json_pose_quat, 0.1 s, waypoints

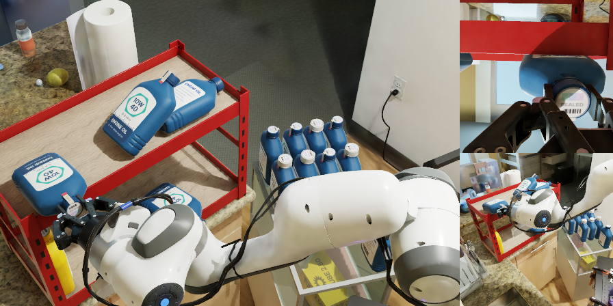R 737 45 420, 83 -50 -26, 51 86 -1, 38. Camera 198 617 1315, 24 -65 -72, -94 -35 0
{"arm": {"position": [0.737, 0.045, 0.420], "rotation": [0.585, 0.206, 0.766, -0.167], "gripper": 0.038}}

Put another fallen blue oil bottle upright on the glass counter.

{"arm": {"position": [0.736, 0.042, 0.420], "rotation": [0.584, 0.208, 0.766, -0.168], "gripper": 0.000}}
